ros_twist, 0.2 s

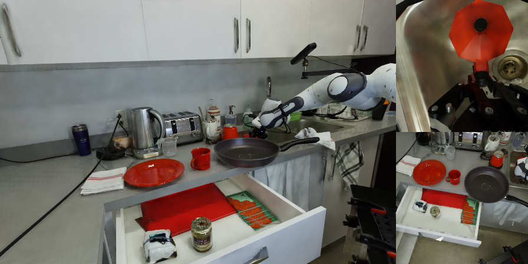R 689 -540 133, 39 -19 -90, -84 -48 -26, 26. Camera 355 708 568, 51 -82 -26, -86 -51 -7

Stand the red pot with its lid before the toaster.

twist: {linear: {x: 0.000, y: -0.003, z: 0.006}, angular: {x: 0.00, y: 0.00, z: 0.00}}
gripper: {position: 0.000}
